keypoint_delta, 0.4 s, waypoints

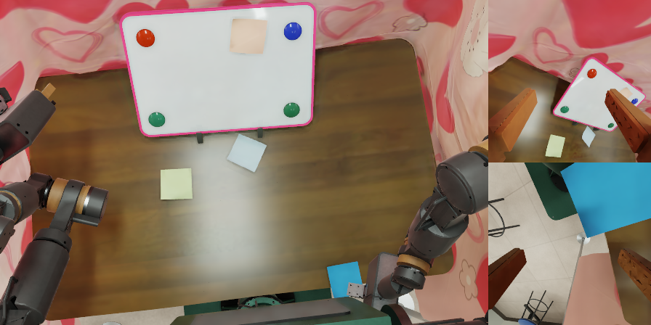R 273 1067 -119, 0 97 -23, 25 22 94, 72. L -351 760 244, 11 65 75, 82 -49 30, 53. Camera 1132, 0 98 17, 100 0 0

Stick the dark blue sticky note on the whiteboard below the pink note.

R497498498501499498489501500 L500500500496502499504498501
